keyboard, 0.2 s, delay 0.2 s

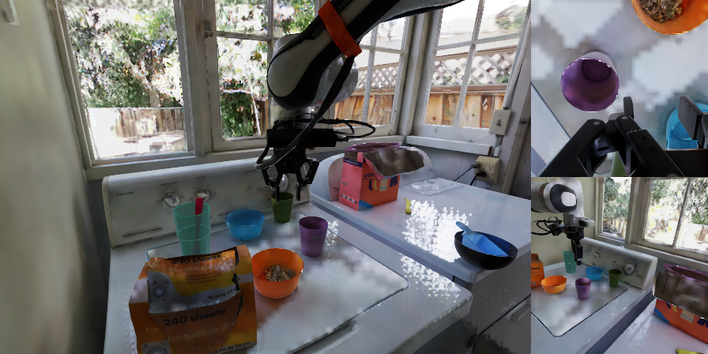R 53 227 589, -1 100 6, -100 0 -6, 47. Camera 396, 0 29 96, 100 1 0

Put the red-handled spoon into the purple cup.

> a28 r9 w1 i1 e3 x16
